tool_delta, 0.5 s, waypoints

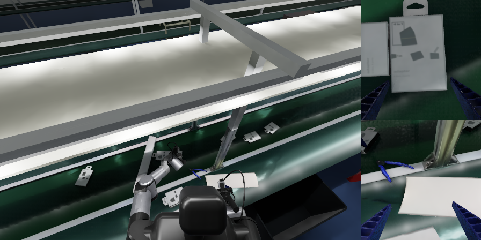R 246 1196 391, -14 59 80, 99 2 16, 103. L -54 1259 611, 2 89 47, 100 0 -5, 103. Camera 1284, -1 76 65, 100 2 0

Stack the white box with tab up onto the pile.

L492498513500500499493
